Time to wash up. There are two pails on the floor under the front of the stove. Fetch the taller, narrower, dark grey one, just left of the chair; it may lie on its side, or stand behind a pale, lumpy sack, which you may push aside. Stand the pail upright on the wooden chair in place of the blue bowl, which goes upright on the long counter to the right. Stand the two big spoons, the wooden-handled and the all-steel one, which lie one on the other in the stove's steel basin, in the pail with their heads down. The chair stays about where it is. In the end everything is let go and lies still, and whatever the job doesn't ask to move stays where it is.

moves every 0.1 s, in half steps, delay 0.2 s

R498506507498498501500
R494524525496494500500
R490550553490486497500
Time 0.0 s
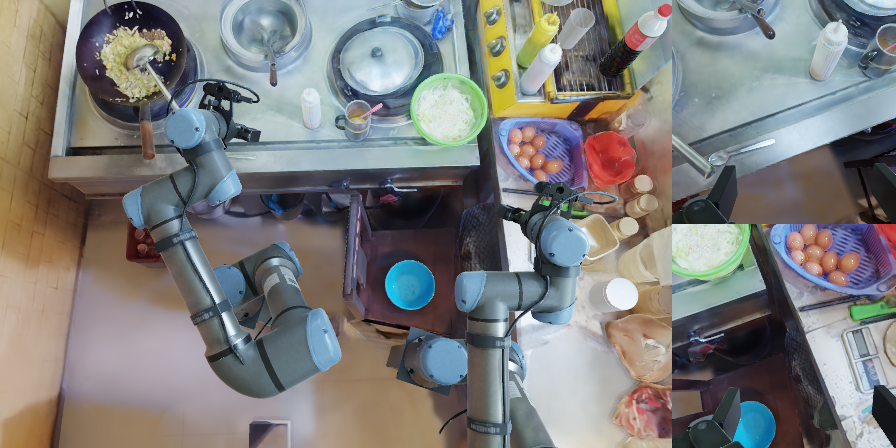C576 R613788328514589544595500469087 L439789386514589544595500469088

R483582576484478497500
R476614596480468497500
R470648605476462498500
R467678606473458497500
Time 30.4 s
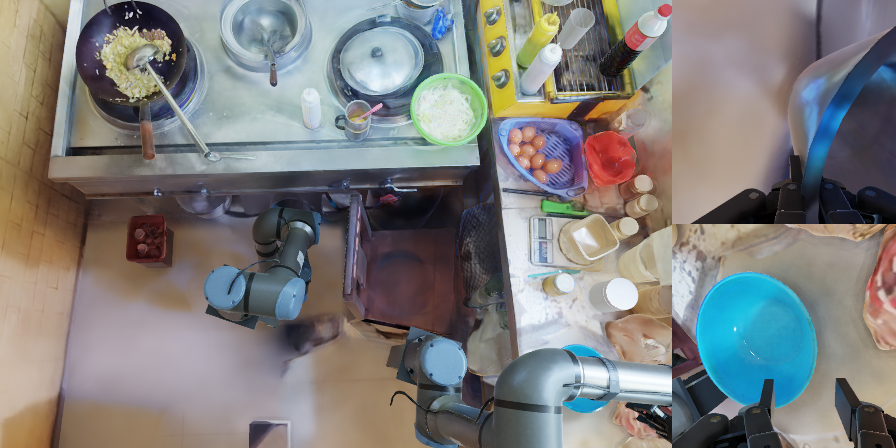C576 R686834213475593526566536434044 L453999378483573566482432571005

hold
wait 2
L499488498
L499474496
L500458496
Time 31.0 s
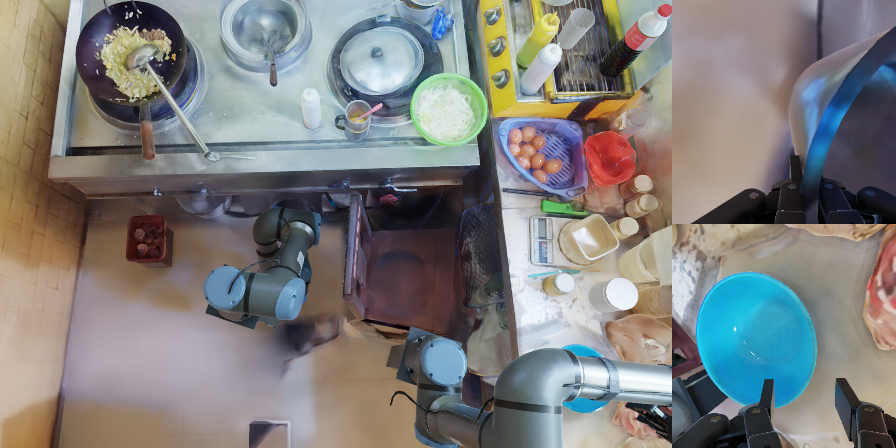C576 R686834213475593526566536434044 L453999378483573566482432571005

L502450499
L503466501
L500484504
L500496506
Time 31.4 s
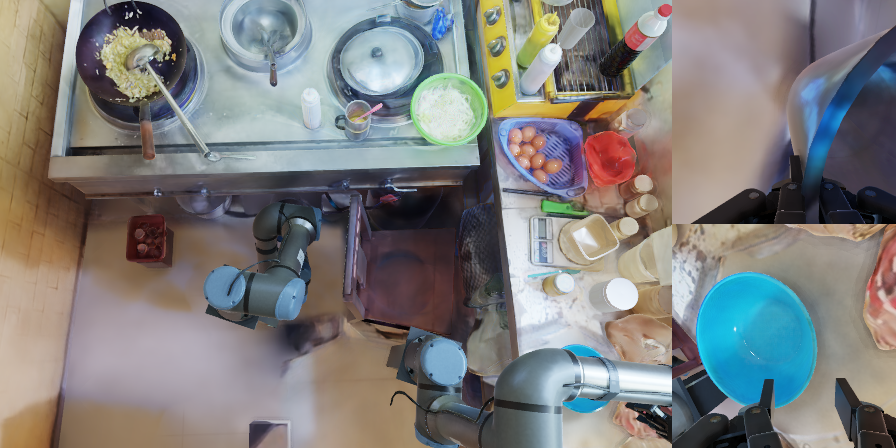C576 R686834213475593526566536434044 L453999376483574566482432571005

L500498504
L501498504
L501498504
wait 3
L496496506
L487494517505500502495
L472488534508500505495
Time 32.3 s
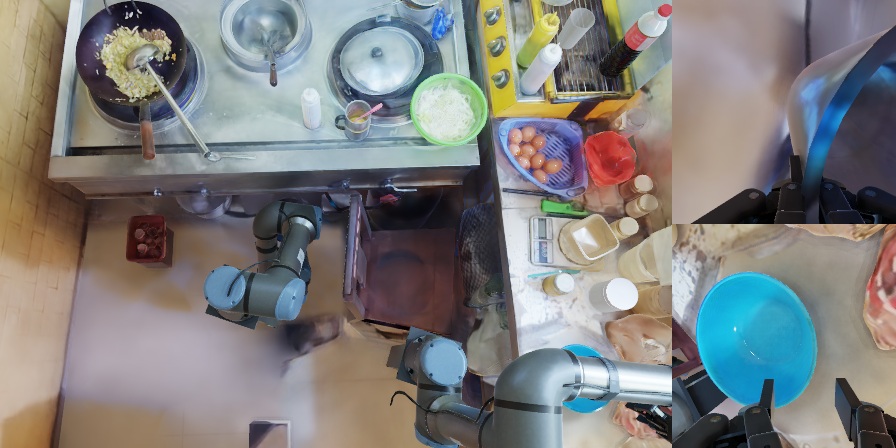C576 R686834213475593526566536434044 L453999377483573566482432571005

L454482549515500512495
L431474555519500517495
L412468562523500523495
L393458563526498529495
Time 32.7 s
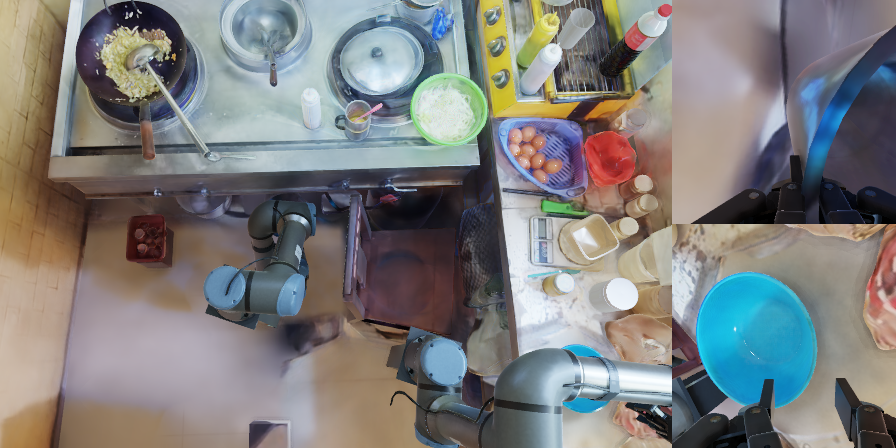C576 R686834213475593526566536434044 L447999384480568571485426566005

L377450560528496536495
L360440549527494543495
L349434534526490552495
L341428514521486558495
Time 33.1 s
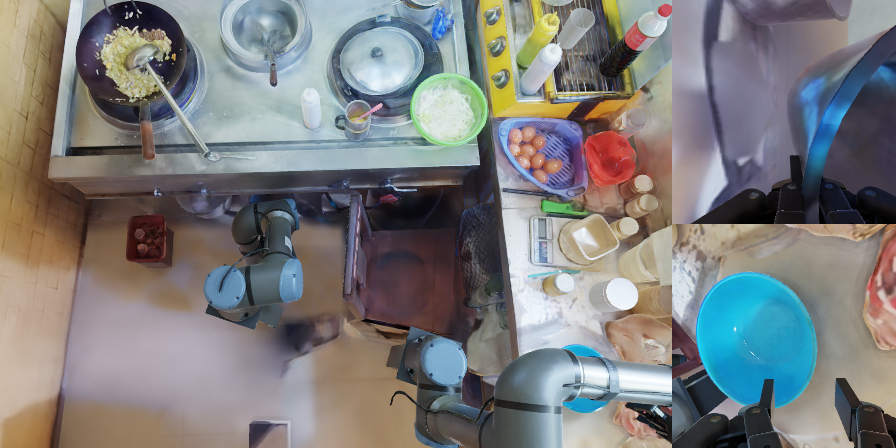C576 R686834213475593526566536434044 L427999396467549580500415552005

L340426495518482566495
L344424474512478568495
L354424456507474572495
L365426441502472570495
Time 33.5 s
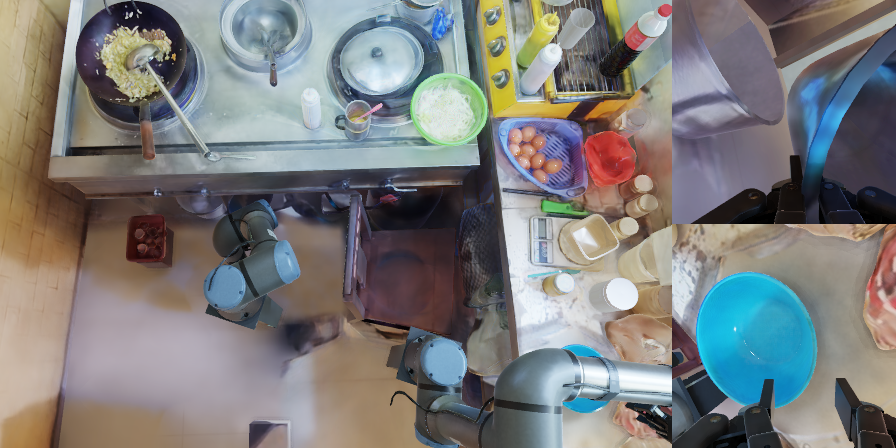C576 R686834213475593526566536434044 L399999398446521581529414542005

L382430433497468567495
L401436428493468562495
L421444429490468559495
L437454434489470551495
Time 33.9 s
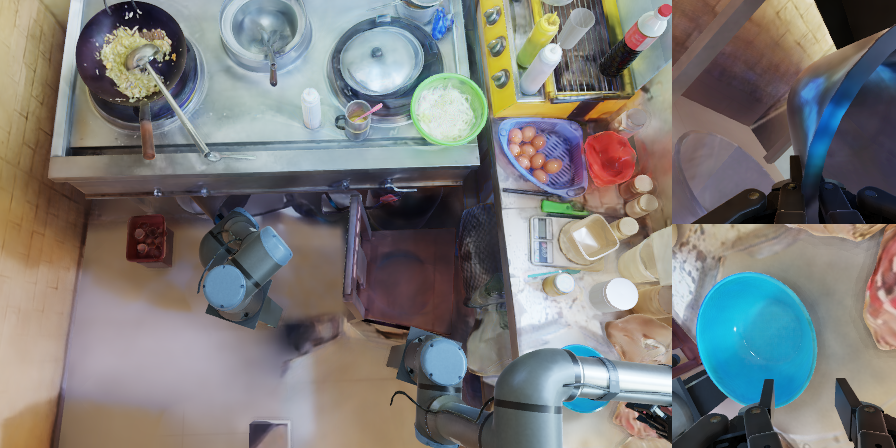C576 R686834213475593526566536434044 L374999388429492570555432548005

L454464444489474540495
L469474456491480529495
L483486472494488517495
L495496487496494508495
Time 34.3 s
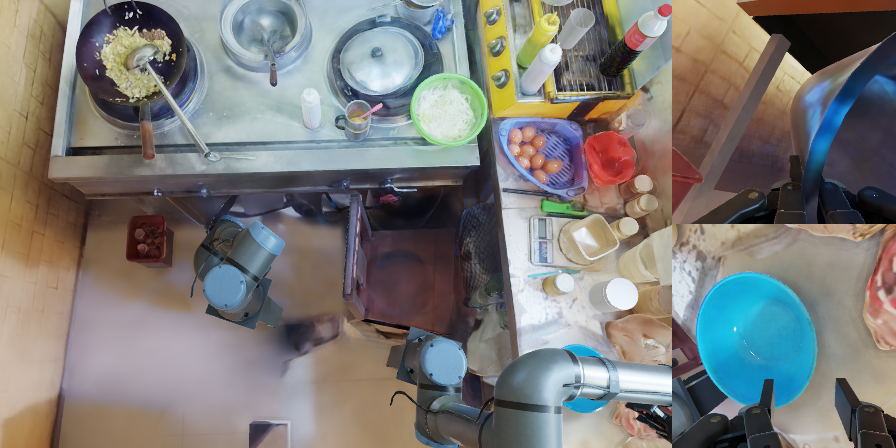C576 R686834213475593526566536434044 L363993377423473557563454563005

L500502496
L503502497
L502502499
hold
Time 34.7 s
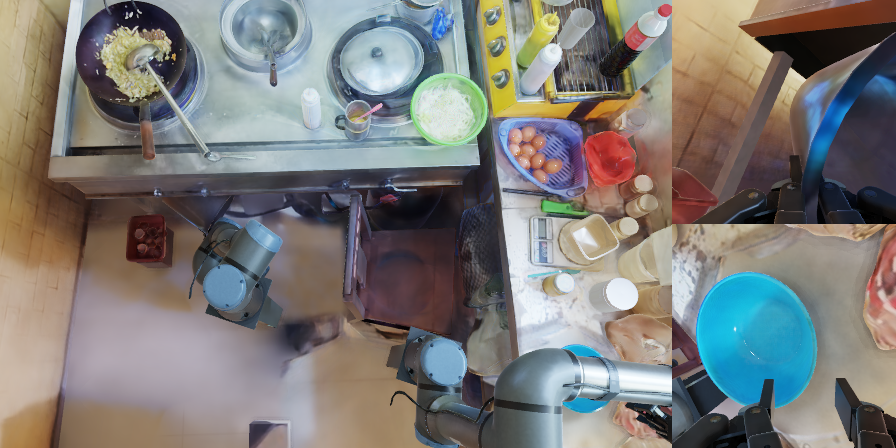C576 R686834213475593526566536434044 L361991375422469555563459566005

hold
hold
L489502500497498497495
L477502502494496496495
L467500502492494495495
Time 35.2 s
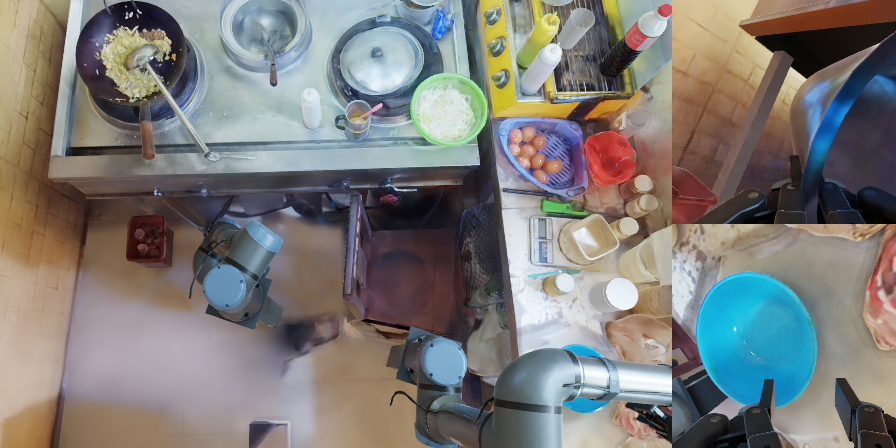C576 R686834213475593526566536434044 L361991375422470555562459567005

L463498505492494496495
L473498501494494496495
L473498501494494496495
L473498501492494496495
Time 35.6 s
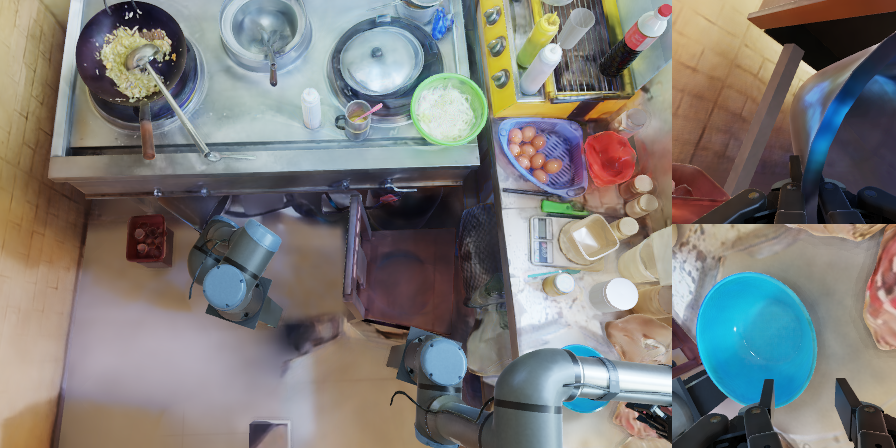C576 R686834213475593526566536434044 L356992375419475553559460570005

L467498502490494495495
L466498500490494495495
L463496499490494495495
L464496500490494495495
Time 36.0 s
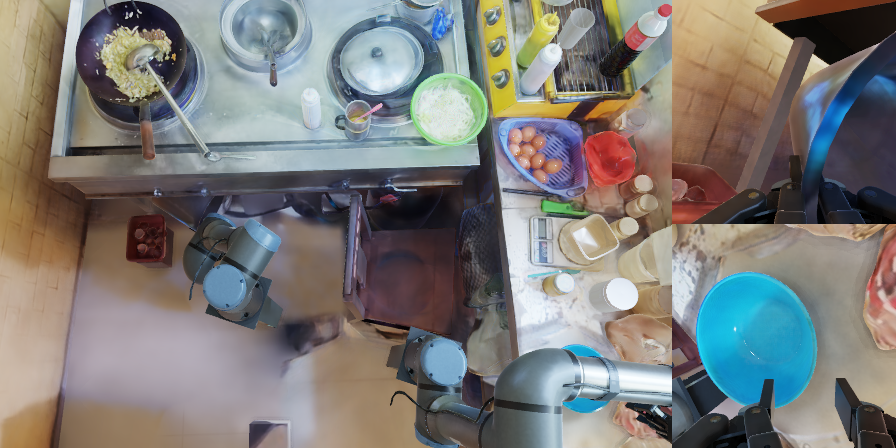C576 R686834213475593526566536434044 L351992375416481551555463575005

L471496502492494496495
L472496500492494495495
L471496498492494495495
L467494497489494493495
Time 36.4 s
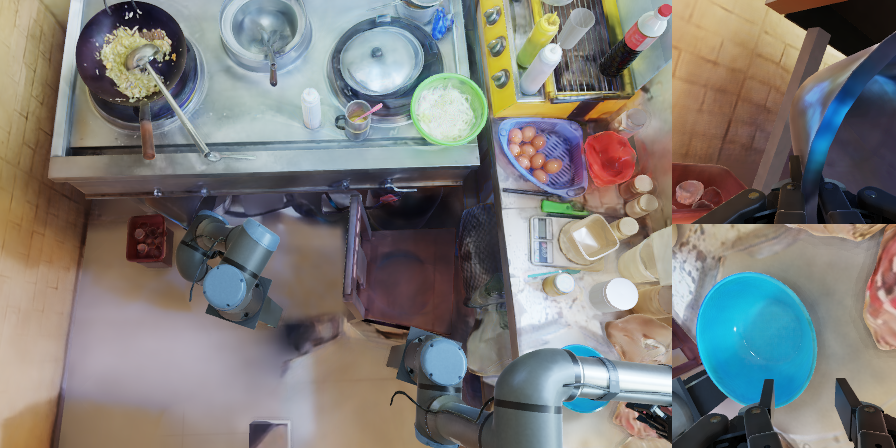C576 R686834213475593526566536434044 L346991375414485549551465579005

L465494498490494495495
L464494496489492493495
L464494496489492493495
L476496498492494496495
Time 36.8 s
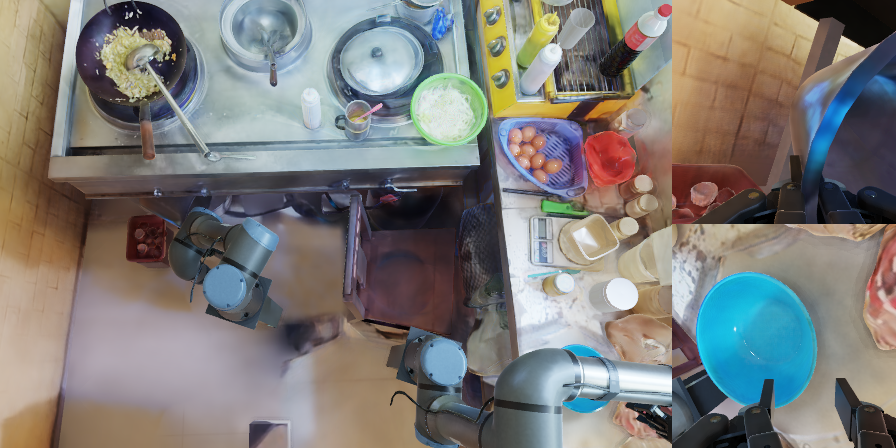C576 R686834213475593526566536434044 L340991374412492547547469583005

L478494498492496496495
L475494494492494495495
L469492490488494491495
L467490491487494494495
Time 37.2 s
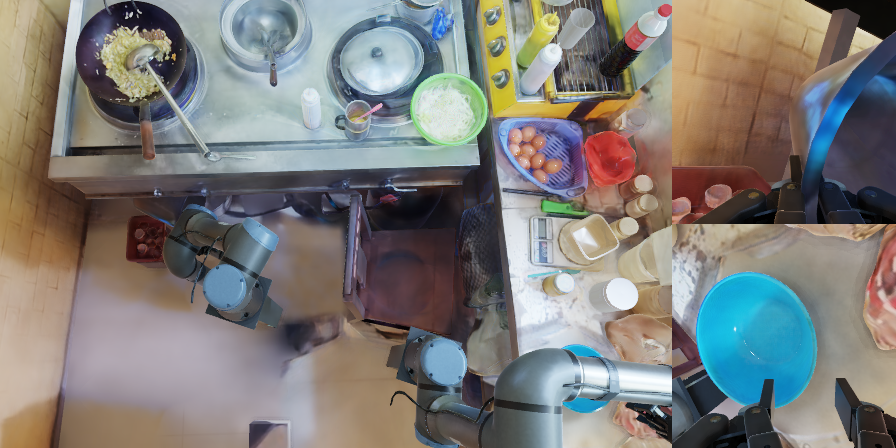C576 R686834213475593526566536434044 L335990374410497544543472586005

L467490491487494494495
L475492494490494495495
L473490491491494493495
L474488488489494493495
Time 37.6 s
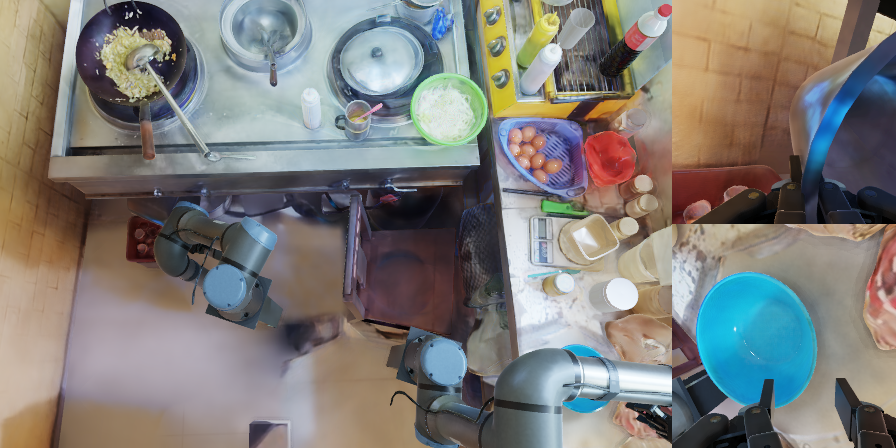C576 R686834213475593526566536434044 L330989372408504540538477590005

L470486488486494492495
L472486487486494492495
L472486487486494490495
L462476473478490487495
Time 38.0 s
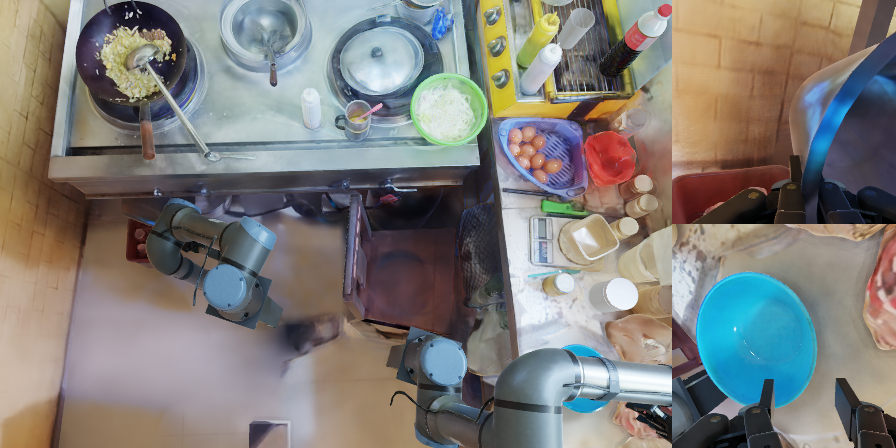C576 R686834213475593526566536434044 L326987370407512536534482592005

L453468464470488483495
L452458451466486478495
L460456449466488476495
L473450444466488476495
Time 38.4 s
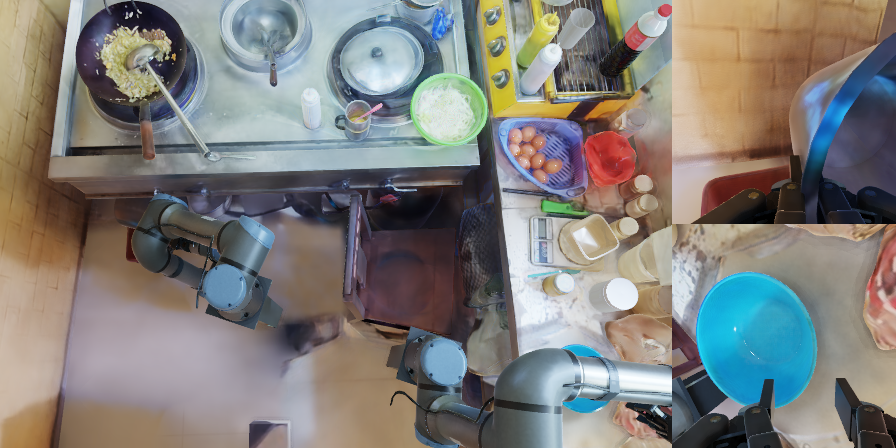C576 R686834213475593526566536434044 L319983365407525528527493596005

L481446441466490476495
L492440437467492474495
L499438434467492474495
L511434432467494474495
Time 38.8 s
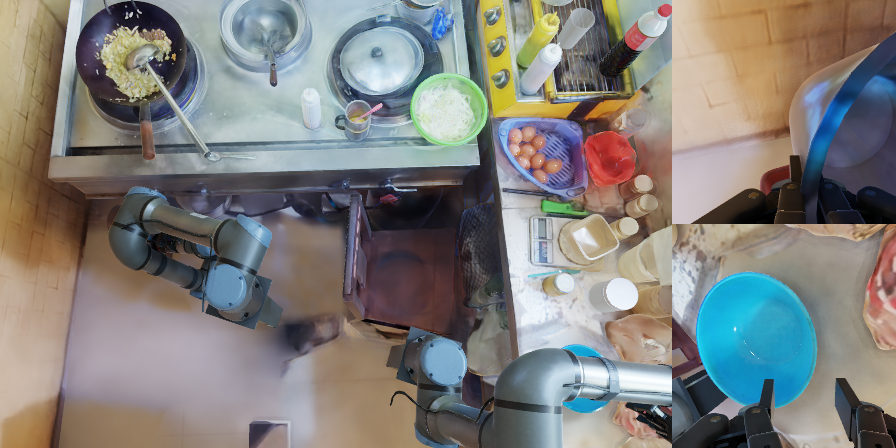C576 R686834213475593526566536434044 L314974355411544514520511597005

L519432431467494474495
L533426426468496471495
L539422426468496471495
L552420426469498469495
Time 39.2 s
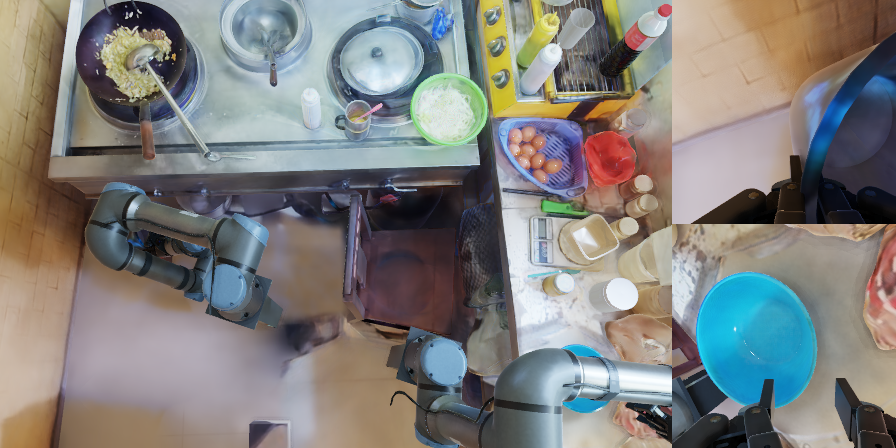C576 R686834213475593526566536434044 L317963342420560500520528594005

L559418427469500469495
L564416432471502468495
L565414438471502468495
L546420462474504471495
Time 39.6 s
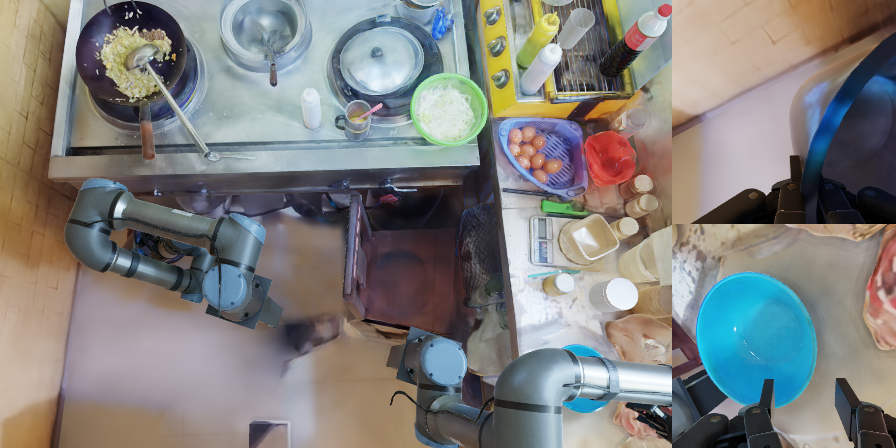C576 R686834213475593526566536434044 L327948329433573486526541587005

L525428482477506472495
L496442512482510479495
L482450526485510482495
L475454537487512488495
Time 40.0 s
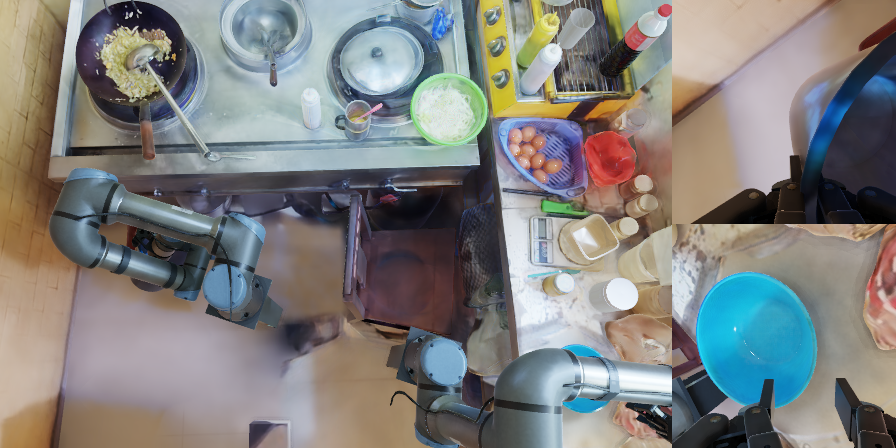C576 R686834213475593526566536434044 L334933322449582474539549578005

L480448537489510487495
L488440536487512488495
L490434536487510488495
L497428533485512488495
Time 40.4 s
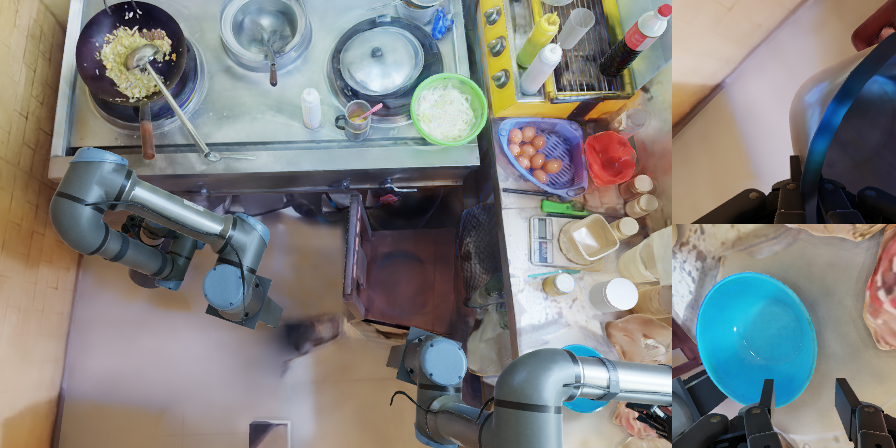C576 R686834213475593526566536434044 L331926328454584472547551572005

L504424533485512488495
L513418529485512488495
L517416528485512488495
L523410523485512488495
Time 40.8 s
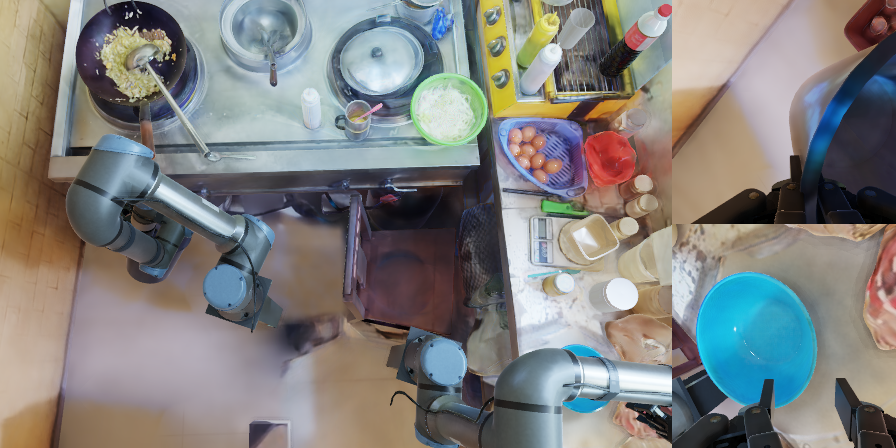C576 R686834213475593526566536434044 L331912335459585466557553562005

L527408520483512489495
L535404515484512491495
L538404511484512491495
L549400505484514491495
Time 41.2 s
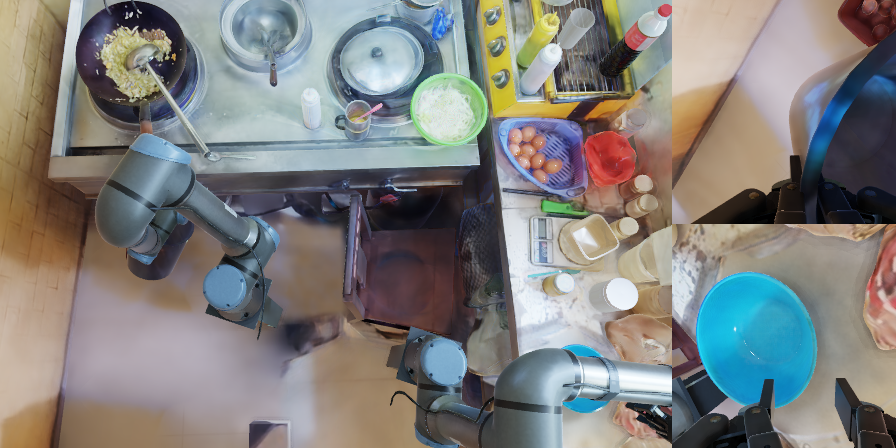C576 R686834213475593526566536434044 L335898338462584462565554554005

L551398500482514492495
L559398493482514492495
L562398488482514492495
L568400481482514492495
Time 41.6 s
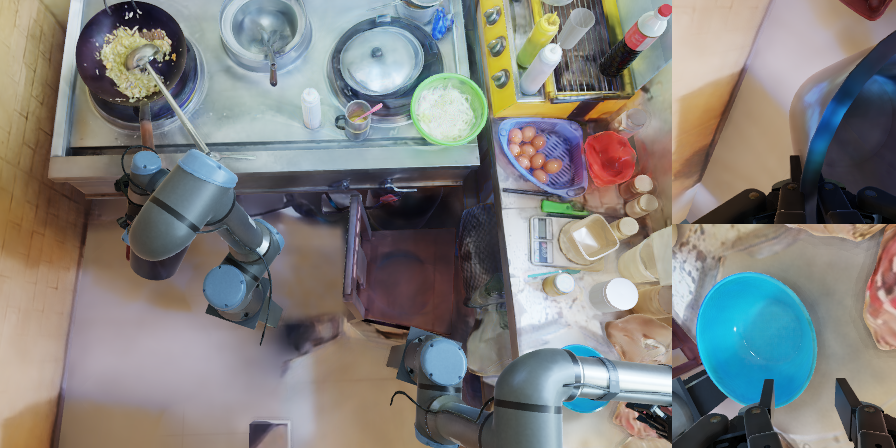C576 R686834213475593526566536434044 L344880339463582456572555542005

L570400476483514494495
L575402466483514494495
L577404461483516494495
L578408452483516494495
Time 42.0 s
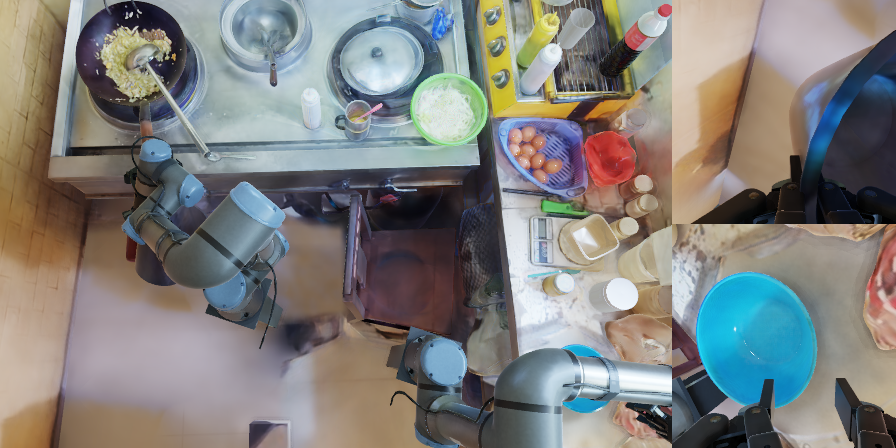C576 R686834213475593526566536434044 L357862335464578450578555529005

L578412450483516495495
L549446465490510497495
L520476486496504500495
hold
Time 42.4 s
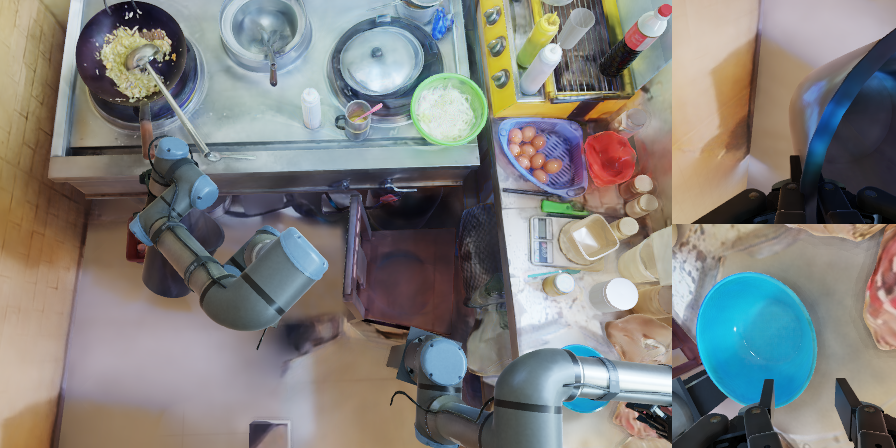C576 R686834213475593526566536434044 L371846327462574445582554516005

hold
hold
L503498509501502497495
L514490538506510493495
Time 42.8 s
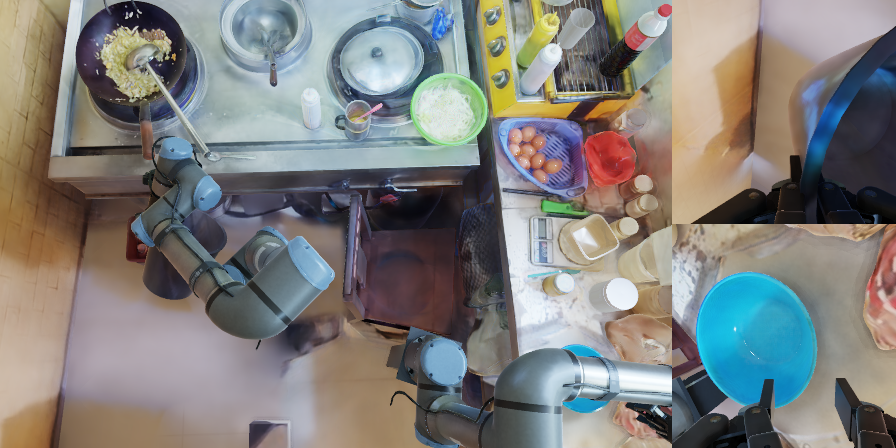C576 R686834213475593526566536434044 L372844326461574445583554515005

L533480577513518489495
L558468617521530482495
L592454645525538476495
L630438663529546468495
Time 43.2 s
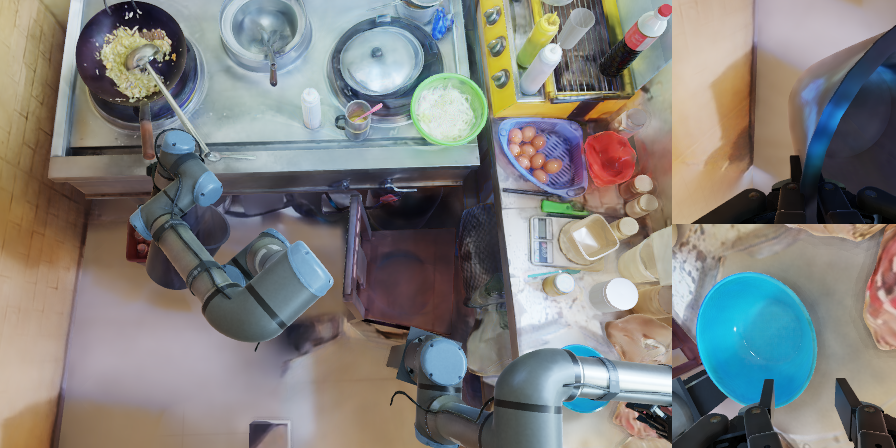C576 R686834213475593526566536434044 L377841338461580454587548510005

L674422666529552464495
L714406654529558457495
L756388628528562454495
L784374589524564449495
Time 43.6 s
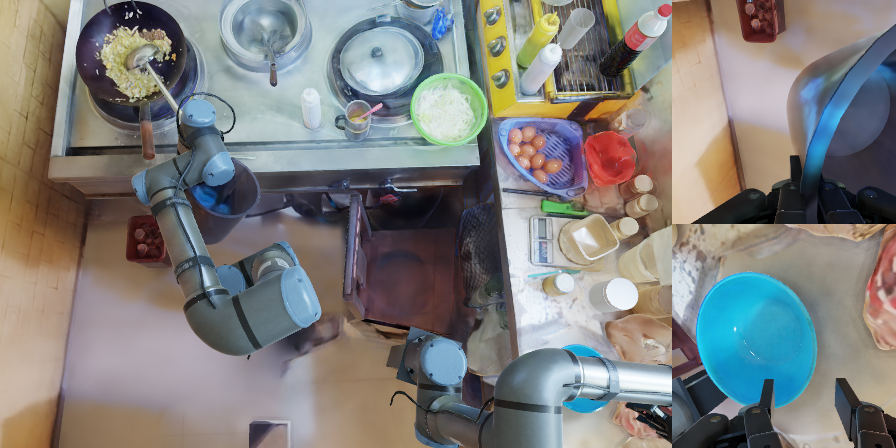C576 R686834213475593526566536434044 L400830364468592478595531492005

L690416543514542467495
L694412512511542466495
L718396484510548462495
L694406484508542465494
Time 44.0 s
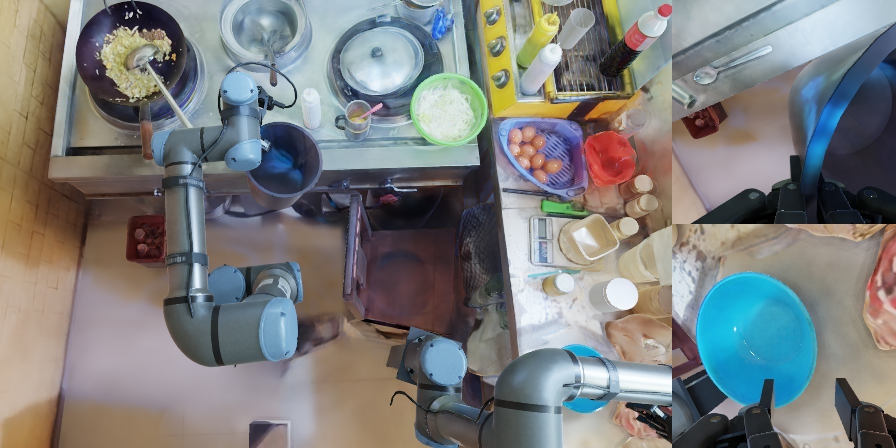C576 R686834213475593526566536434044 L443811379490599498592509462006

L676408457503540469495
L676402433503540467495
L723368399504552458495
L673390396500544466495
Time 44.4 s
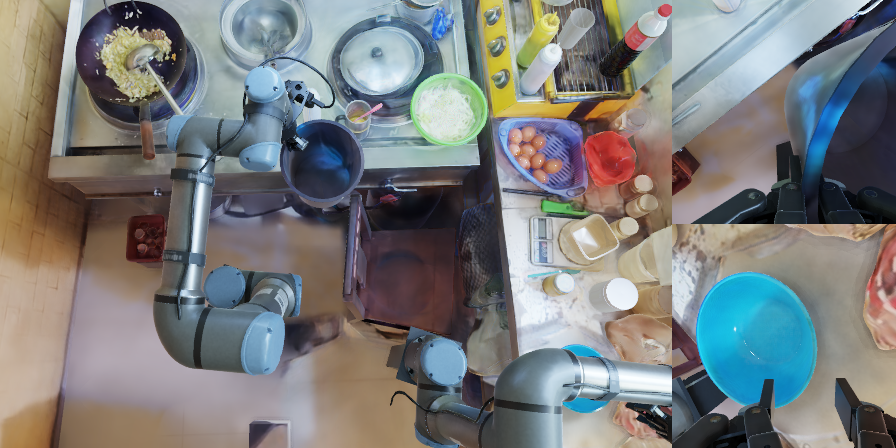C576 R686834213475593526566536434044 L477794374511599503579493439006

L625414411497534475495
L574448441498520484495
L533478473499508492495
L508494493
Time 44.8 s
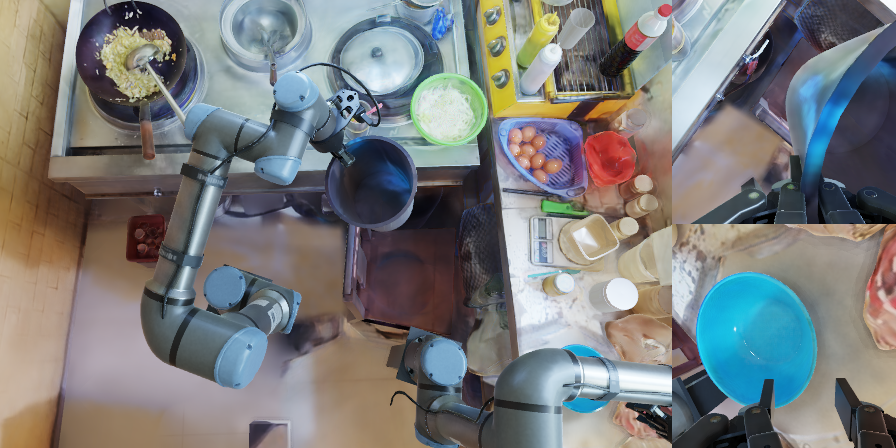C576 R686834213475593526566536434044 L507775357531595497557479421005

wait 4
L508508505500502500495
L525526523501510502495
L555558546501522504495
L586594566503534508495
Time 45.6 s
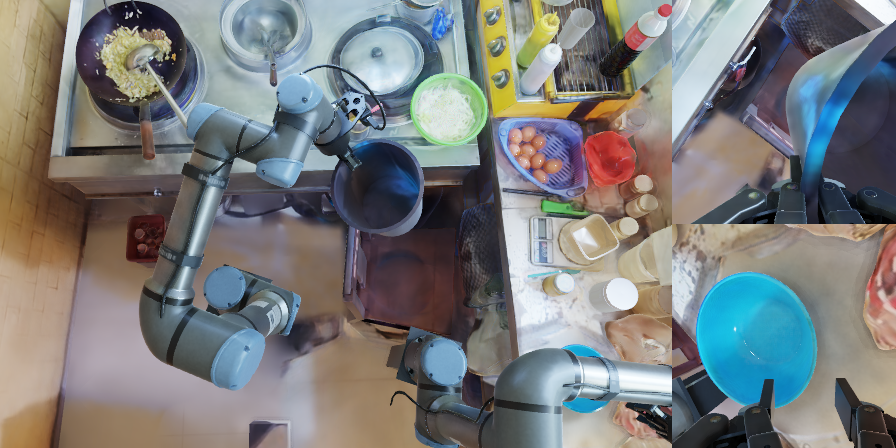C576 R686834213475593526566536434044 L511774356533594496554478419005

L616632572505544507495
L642670567507554508495
L664710551505560509495
L679744524506566511495
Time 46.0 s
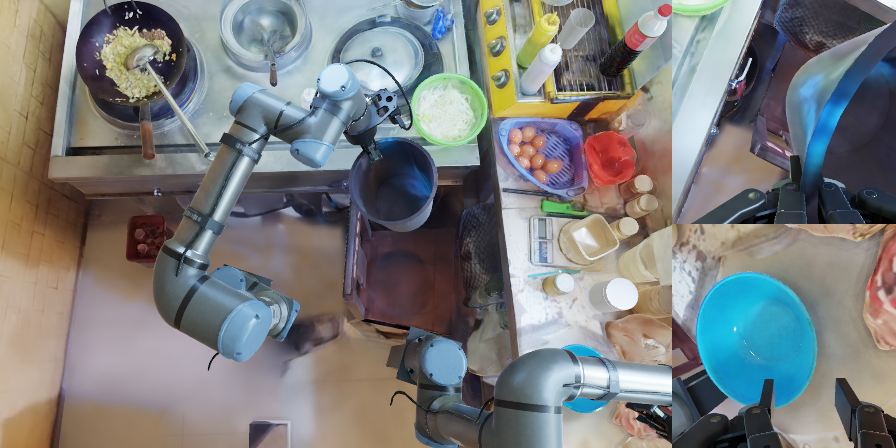C576 R686834213475593526566536434044 L527791367529595492536481409005

L617666504505542507495
L615682481505544507495
L623718457505552507495
L608696456503546508495
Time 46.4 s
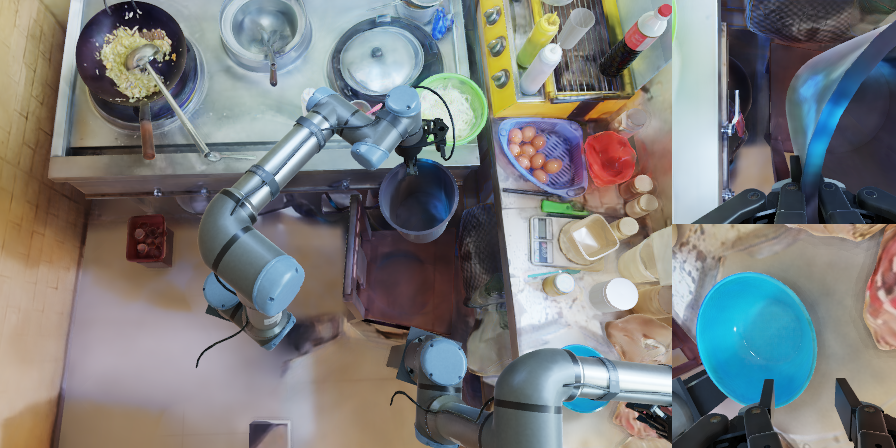C576 R686834213475593526566536434044 L554827372520597487504486401005

L590698437504546505495
L585720413506550504495
L572698418504544505495
L550686411504540505495
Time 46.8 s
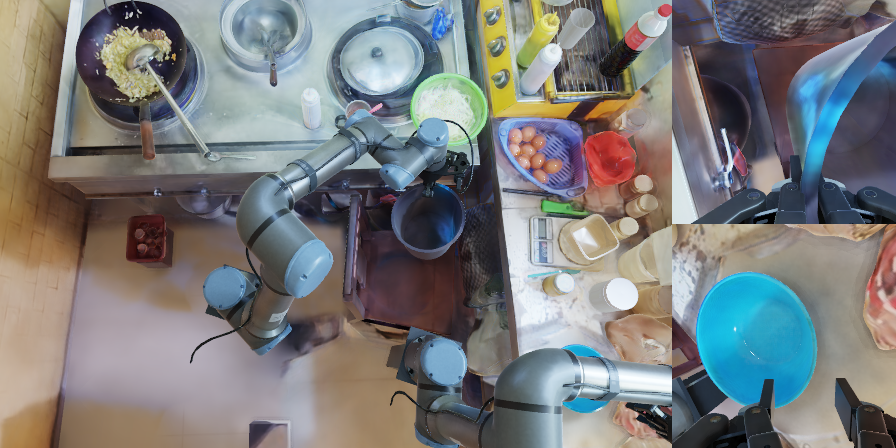C576 R686834213475593526566536434044 L573863363513598485475488404005

L540690400504542505495
L541744363505554507495
L518700381502544506495
L502650406501532504495
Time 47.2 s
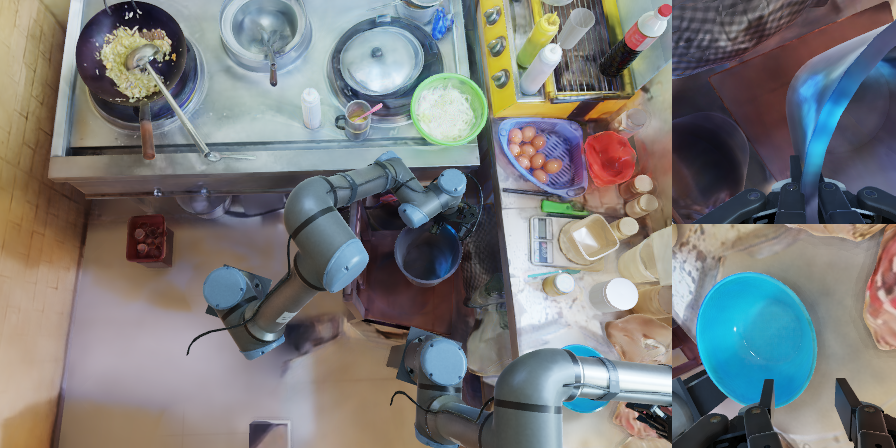C576 R686834213475593526566536434044 L585902344505599485448490415005

L495592440501520504495
L494542472501508502495
L498512494
hold
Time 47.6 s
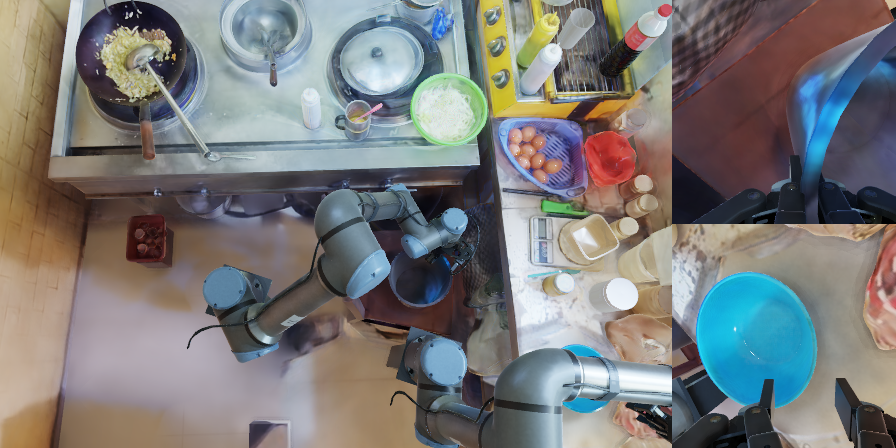C576 R686834213475593526566536434044 L586927329500599485433489426005

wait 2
L498502501
L498504501
L498506501
L498508501
L500506500
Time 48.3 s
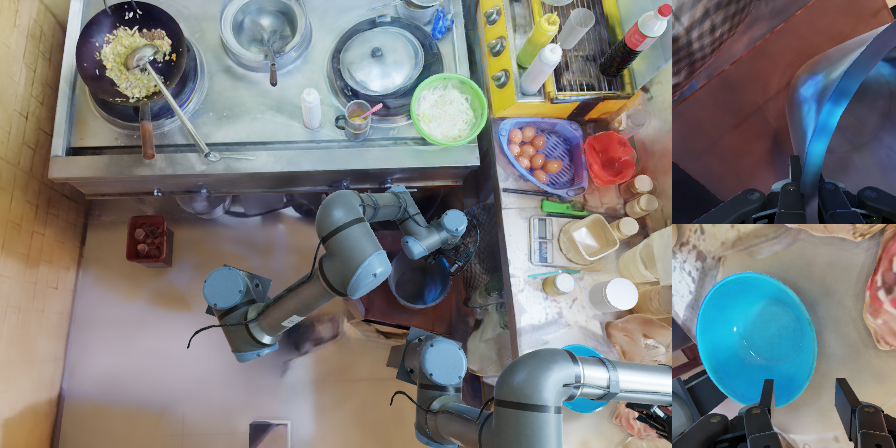C576 R686834213475593526566536434044 L586928328500599485433489427005

L500506500
L500506500
L500500500
L500500500
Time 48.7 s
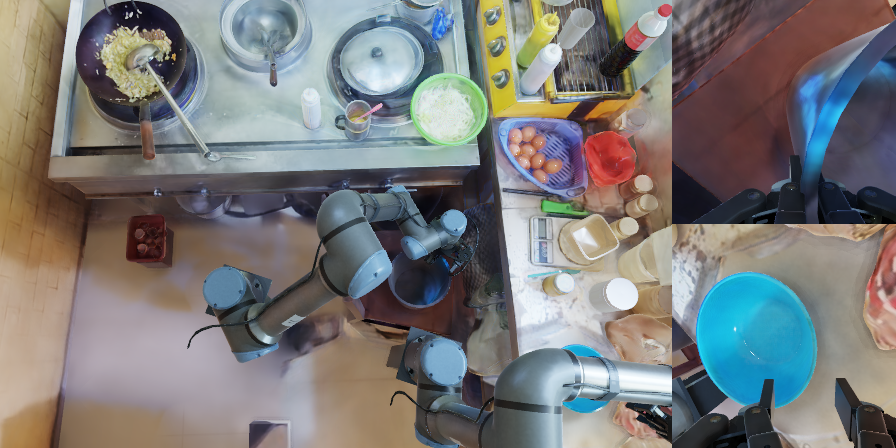C576 R686834213475593526566536434044 L586929329500599485433489427005

L500498500
hold
hold
L500498500500500500540
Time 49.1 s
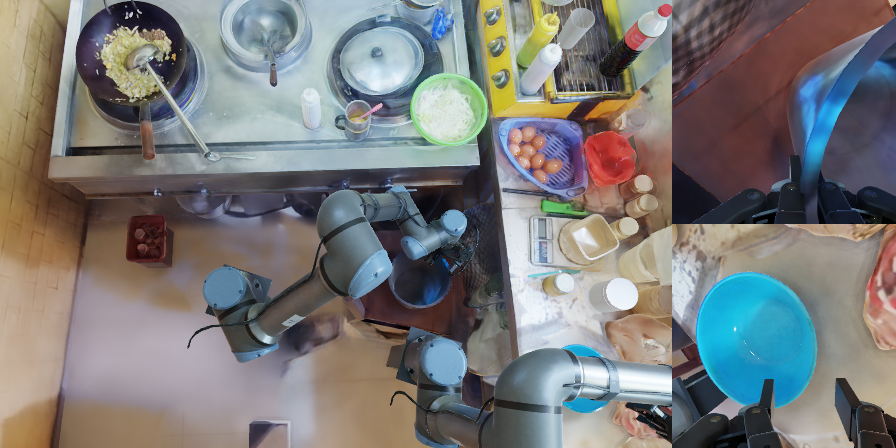C576 R686834213475593526566536434044 L586929328500599485433489427005

L500498500500500500540
L500498500500500500540
L503498501500500500535
L503498501500500500523
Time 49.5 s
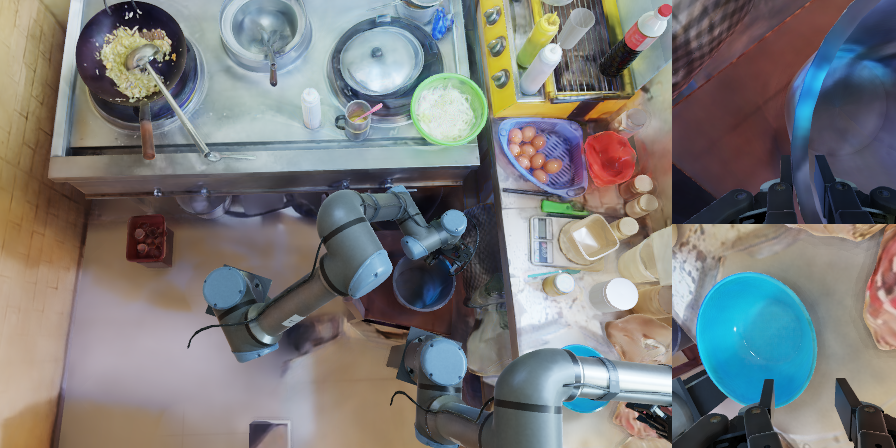C576 R686834213475593526566536434044 L586929328500599485433489427023

L500498500500500500511
hold
hold
hold
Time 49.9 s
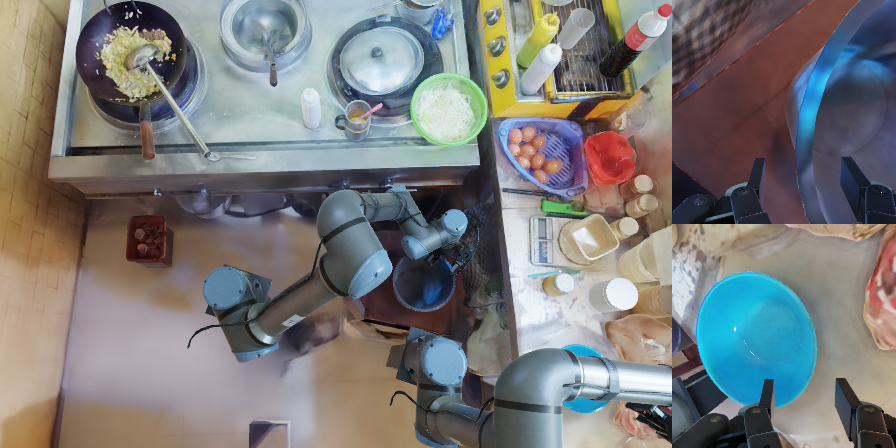C576 R686834213475593526566536434044 L586929329499599485433489427052

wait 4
L503476503
L504452505
L502416512501498497500
L501398519501494497500
